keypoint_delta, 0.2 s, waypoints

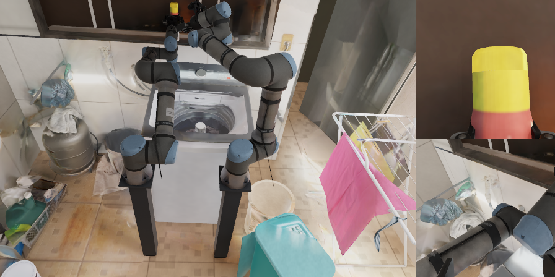R -121 631 1525, -74 55 39, 58 24 78, 87. L -181 685 1930, 0 -24 97, 100 0 0, 48. Camera 1996, 4 68 73, 100 -6 0

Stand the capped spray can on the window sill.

R500500500497499497503501504 L500504501460503500540502499
